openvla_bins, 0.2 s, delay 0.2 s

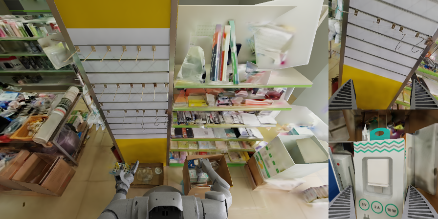R 339 684 1485, -2 67 74, 1 74 -67, 114. L -262 413 1089, 0 -38 92, 95 -29 -12, 119. Camera 2311, 0 -70 -72

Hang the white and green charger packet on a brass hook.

128 127 127 127 127 128 202 128 128 128 128 128 128 252
